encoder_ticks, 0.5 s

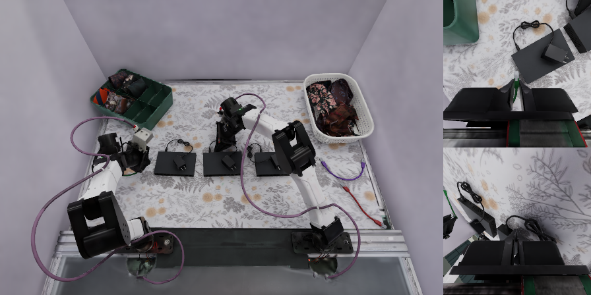R joints 34 139 111 -40 -28 33, 374 62 13, 1 56 -83, 12 -82 -56, 0. L joints 18 72 37 -21 33 40, 289 324 73, 62 -37 -69, -52 -85 -2, 11. Camera -188 19 950, 52 2 -85, 0 -100 -2
2433,3632,3308,1588,1730,2421,0,2257,2867,2474,1804,2422,2507,11

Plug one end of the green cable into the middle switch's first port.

2433,3629,3308,1589,1732,2422,0,1986,2577,2356,1725,2162,2169,0
